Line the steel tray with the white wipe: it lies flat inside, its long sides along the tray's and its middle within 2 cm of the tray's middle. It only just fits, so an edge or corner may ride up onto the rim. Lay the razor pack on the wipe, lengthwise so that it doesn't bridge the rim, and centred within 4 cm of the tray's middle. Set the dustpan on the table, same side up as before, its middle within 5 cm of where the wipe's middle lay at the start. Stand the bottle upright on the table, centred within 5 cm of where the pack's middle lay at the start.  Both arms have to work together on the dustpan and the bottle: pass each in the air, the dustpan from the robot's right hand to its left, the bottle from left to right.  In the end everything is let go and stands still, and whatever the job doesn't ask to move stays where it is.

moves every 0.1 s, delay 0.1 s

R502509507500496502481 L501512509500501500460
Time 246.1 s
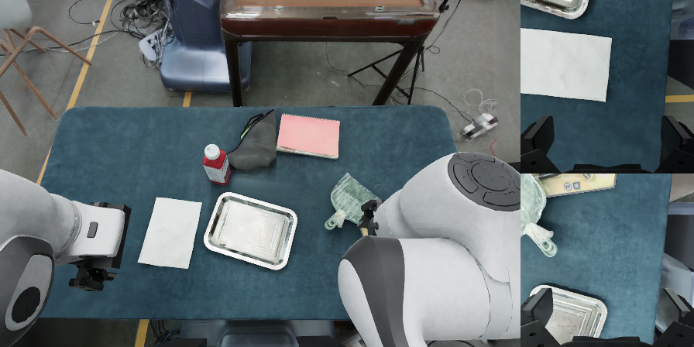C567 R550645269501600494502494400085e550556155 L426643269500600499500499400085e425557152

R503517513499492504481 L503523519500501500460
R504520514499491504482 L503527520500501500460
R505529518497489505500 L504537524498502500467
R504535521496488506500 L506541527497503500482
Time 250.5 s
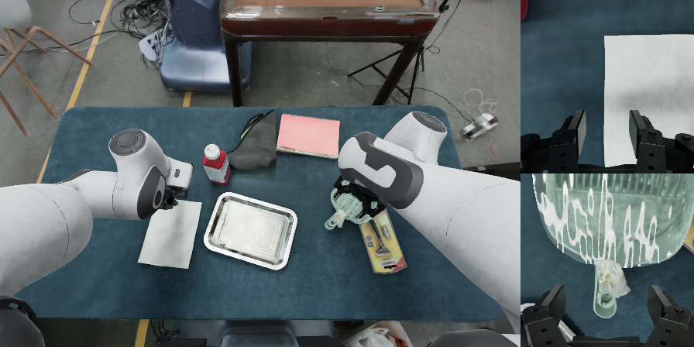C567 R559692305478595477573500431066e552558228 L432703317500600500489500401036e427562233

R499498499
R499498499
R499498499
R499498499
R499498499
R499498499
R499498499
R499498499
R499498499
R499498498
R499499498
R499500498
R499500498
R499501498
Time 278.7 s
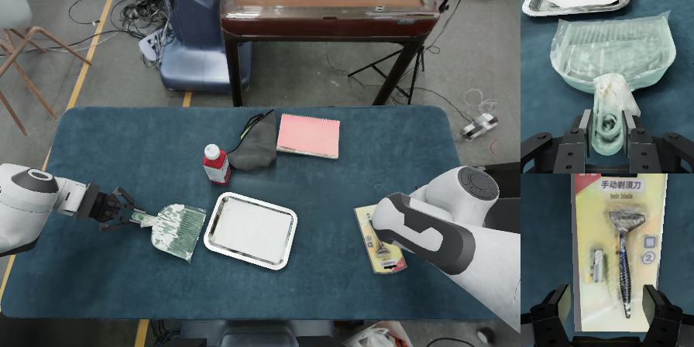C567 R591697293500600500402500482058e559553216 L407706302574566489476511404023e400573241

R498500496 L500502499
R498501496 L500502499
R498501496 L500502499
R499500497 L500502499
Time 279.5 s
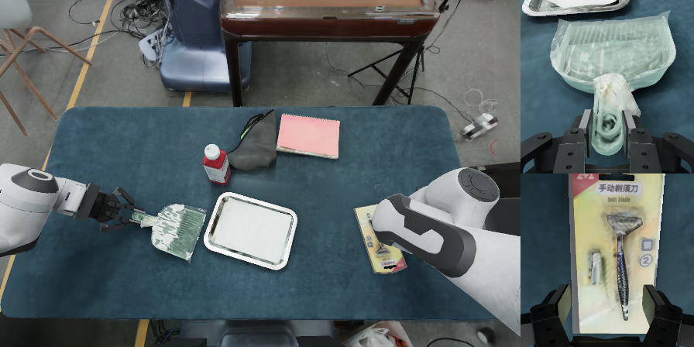C567 R590696292499600500402499482058e559553216 L407706302574566489476511404023e400573241

L500502499
L500502499
R500511500 L500501499499499500537
R500521499 L500501499499499500537
R499532498 L500501499499499500537
R500541500 L501500501500499500528
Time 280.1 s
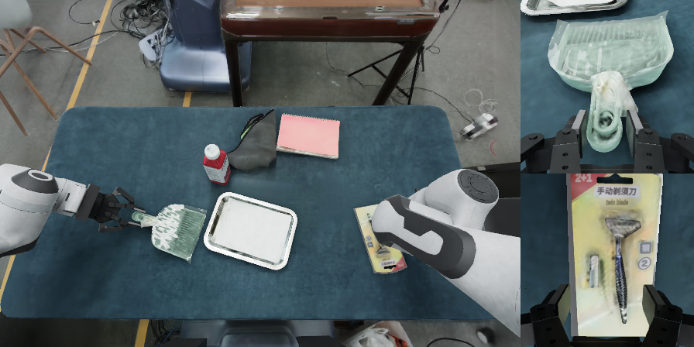C567 R590697291499600499402499482058e559553216 L407706301574566488475510404037e400573241

R500547502 L499483506501499500527
R500548503 L495466509501499500515
R501539505 L495465509501499500510
R502528506 L506458510500498504500
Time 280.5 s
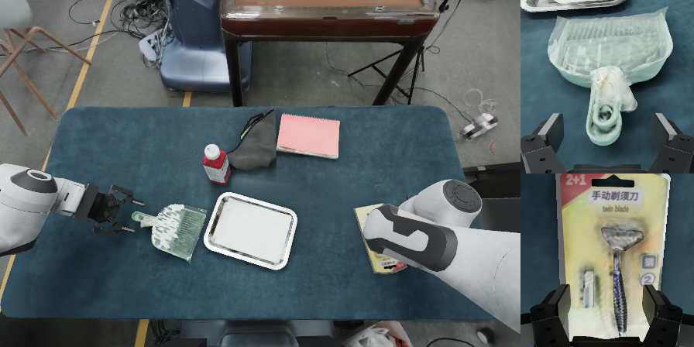C567 R589707289500600499402500482058e561556222 L405705302574566488475510404070e400573241

R503517508 L518456512500496509500
R504511510 L529454512499496512500
R504508511 L538455512500496514500
R503508510 L543456510500496515500
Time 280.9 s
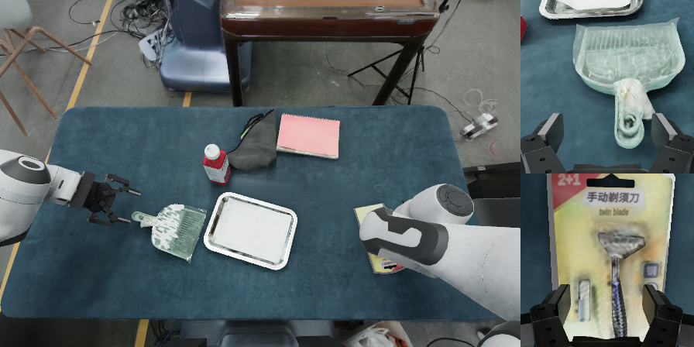C567 R589710289500600499402500482058e562558226 L407696307569572490476509403070e404568237

R502508507 L543458508500495515500
R501507504 L541460507500495515500
R501505501 L539461507501494515500
L537462507501494514500
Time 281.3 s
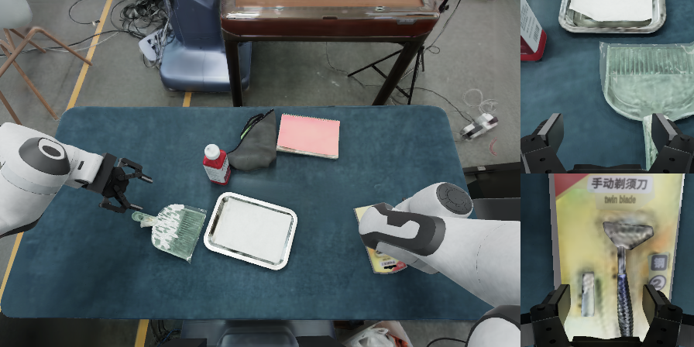C567 R590712291500600499402499482058e562559229 L418686314558581492478506403070e413561230

L537462507501494514500
R500497500 L537463507501494514500
R499496500 L536464507501494514500
R499496499501501500460 L538466508501494514500
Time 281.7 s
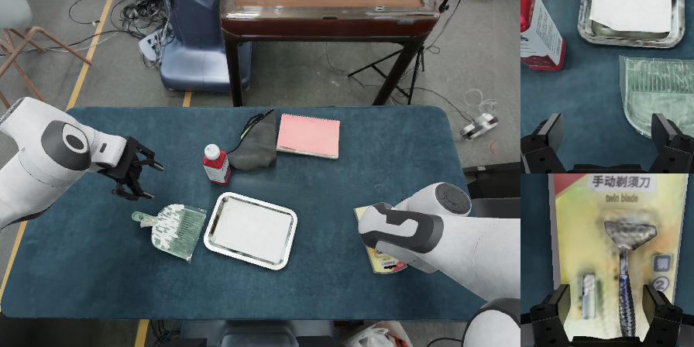C567 R590713291500600499402499482058e563560230 L428677319545589494480503402070e419557224

R499496499501501500460 L539468510501494514500
R499496498500501500460 L540469512502494514500
R497498497499500500460 L541472515502494514500
R497499496499500500460 L542475517502494514500
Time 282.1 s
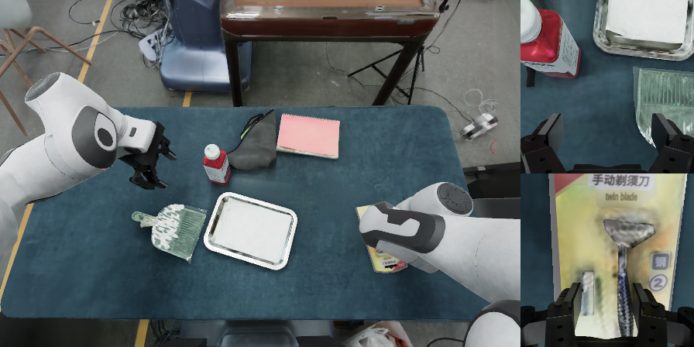C567 R591713292500600500402500482040e563560230 L438669323531595496483501401070e424555220

R497499496499500500460 L542478518502494514500
R497499496499500500460 L543482520502494513500
R497499496 L541487521501494512500
R497499496 L537492521501494510500
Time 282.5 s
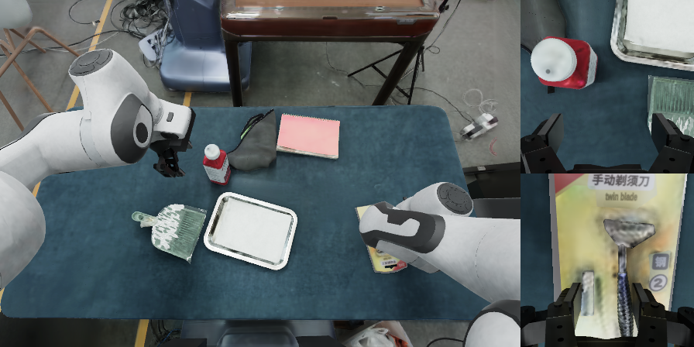C567 R591713291500600500402500482040e563559230 L450663329516599499486501401070e428555220

R497499497 L531496518500494508500
R497499497 L521498512499495506500
R498499498 L517498509498496505500
L515496507499496504500
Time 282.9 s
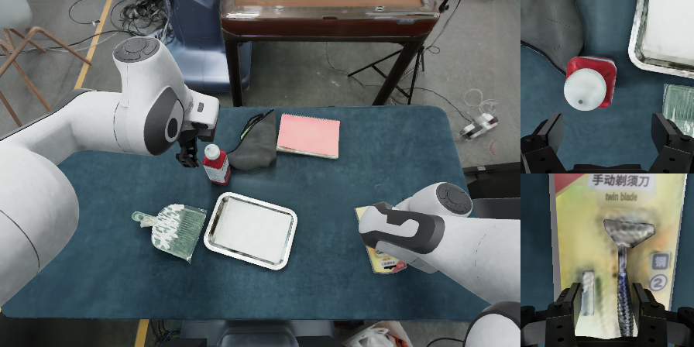C567 R590713291499600500402499482040e562559229 L458662335507600500489501401070e431557225

L515495506499496504500
R502499500 L516495505499496504500
R503499501 L516495503499496503500
R503499501 L515495503499497503500
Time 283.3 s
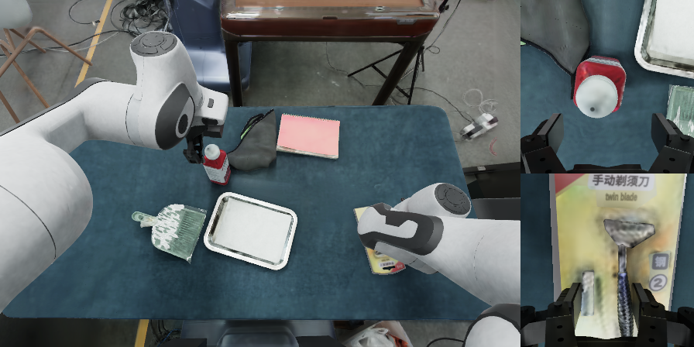C567 R589713290499600499402499483040e562559229 L460662337503600500490501400070e432559227

R503499501 L514495503499497503500
R502499501 L513495503499497503500
R501499501 L511495501499497502500
L509496500499497501500
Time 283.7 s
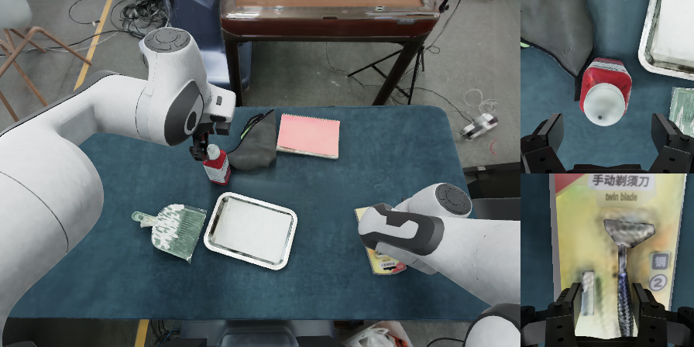C567 R590712290500600499402500483040e562559229 L463662339501600500490500400070e433560229

L507496498499497501500
L506495498499497501500
L506495497499497501500
L506495497500497500500
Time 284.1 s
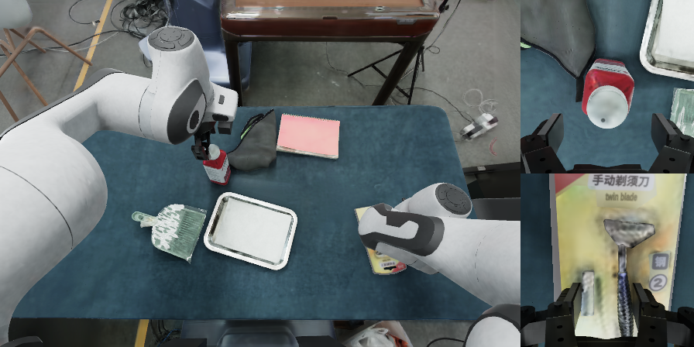C567 R590712290500600499402500482040e562559229 L463662339500600500491500400070e434560230

L506496498
L504497498
L502498498
L500498498
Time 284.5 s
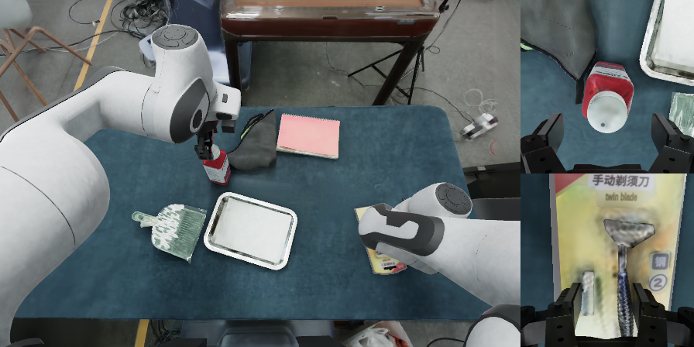C567 R590712290500600499402500482040e562559229 L465661339500600500493500400070e434560230

L499498498
L499498498
L499498498
L499498498
L499498498
L499499498
L499499498
L499500498
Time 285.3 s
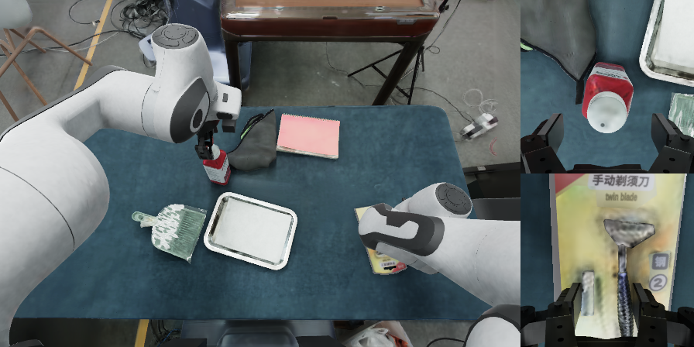C567 R590712290500600499402500482040e562559229 L465661339500600500493500400070e434560229

L499501498
L499501498
L499501499
hold
hold
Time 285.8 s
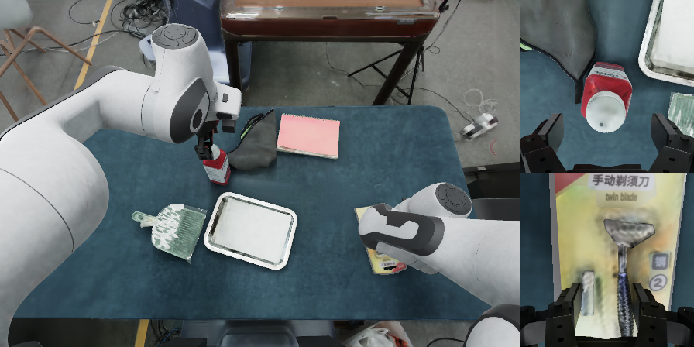C567 R590712290500600499402500482040e562559228 L465661338500600500493500400070e434560229

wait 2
R496486501500498500490 L498511501
R491472502500495500490 L498522502
R489469501500495500490 L498525503
R479465500500491500490 L498529506
R470465498500487501490 L498532508
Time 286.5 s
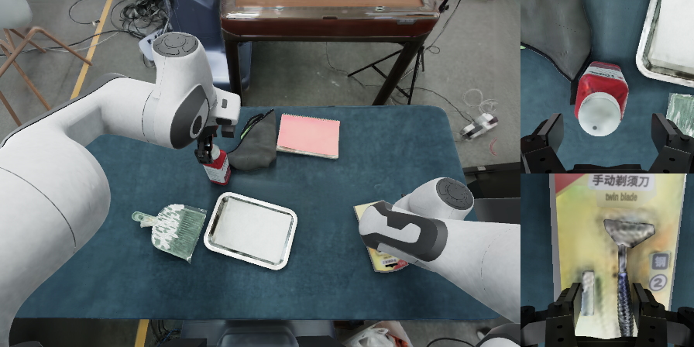C567 R588707292500600500402500478040e560557225 L464665337500600499493499400070e434560229

R465468496500485501490 L499532510
R458476496500484501490 L499525510
R454484497499483501490 L500517510
R451490497499483501490 L500510510
